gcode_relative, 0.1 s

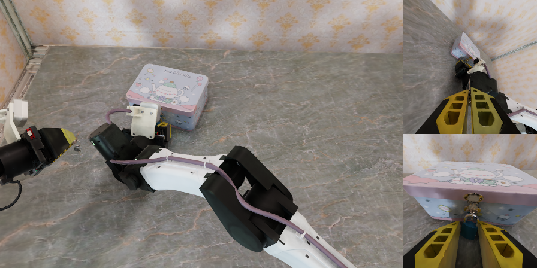R 455 143 18, 93 -16 -32, -16 -99 3, 26. L 305 277 149, 74 -58 -35, -12 -62 77, 1. Camera -98 -19 697, 62 6 -78, 7 -100 -2

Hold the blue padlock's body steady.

T1 G91 G1 X-4.6 Y-11.6 Z0.6 A-0.3 B0.5 C3.2 S0.0
T2 G91 G1 X0.0 Y0.0 Z0.0 A0.0 B0.0 C0.0 S0.0
